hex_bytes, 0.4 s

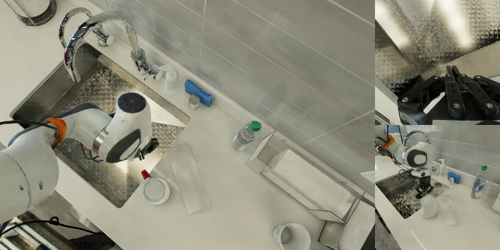R -166 935 147, -9 97 -24, 92 17 36, 7. Camera 940, 0 96 27, 100 0 0

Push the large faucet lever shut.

8FC8616967C8B7B878FD2
